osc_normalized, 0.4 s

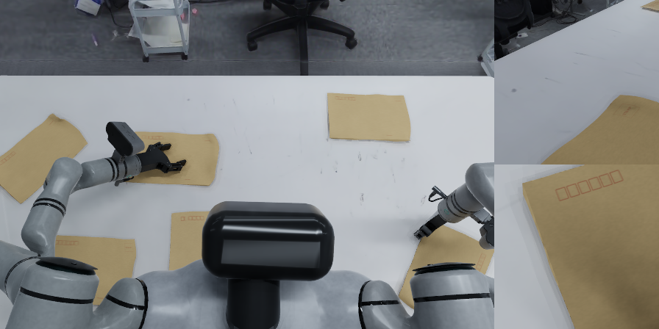R 242 -439 14, 3 -2 -100, -67 75 -3, 47. L 439 216 17, 53 -56 -64, -73 -68 -1, 64. Camera -49 7 944, 45 1 -89, 1 -100 0

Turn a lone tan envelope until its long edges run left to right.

[-0.026, -0.046, 0.000, 0.000, -0.012, 0.462, -0.43, -0.021, -0.242, 0.000, -0.005, 0.005, 0.019, -0.99]
